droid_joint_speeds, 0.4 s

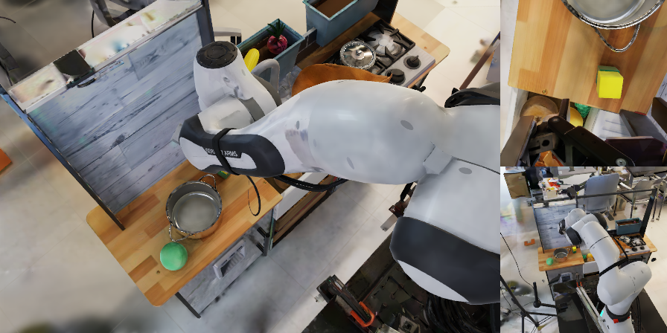R joints 21 66 -19 -73 24 135 69, 722 95 98, 0 0 -100, 96 29 0, 89. Camera 345 360 944, 34 -30 -89, -67 -74 0

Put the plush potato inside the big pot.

[-0.15, -0.15, 0.11, -0.28, -0.09, 0.03, -0.77, 0.00]
